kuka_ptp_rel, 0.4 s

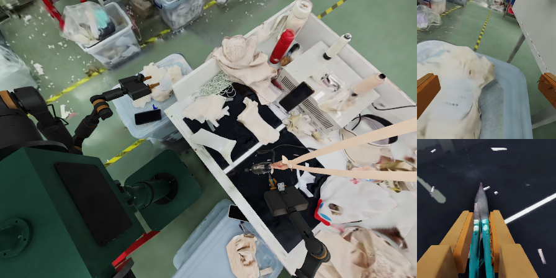R joints 149 -51 32 60 -78 59 -59, 585 -357 472, 32 63 -71, 89 -45 0, 11. L joints -61 -98 110 -145 25 50 -23, 434 422 498, 94 0 -35, 11 -95 28, 72. Camera 368 -141 1228, 14 17 -98, 79 -62 0

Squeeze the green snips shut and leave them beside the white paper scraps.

R: PTP_REL {A1 0.09, A2 -2.01, A3 1.87, A4 -0.70, A5 -5.88, A6 -2.73, A7 7.49}
R: GRIP(0.0)
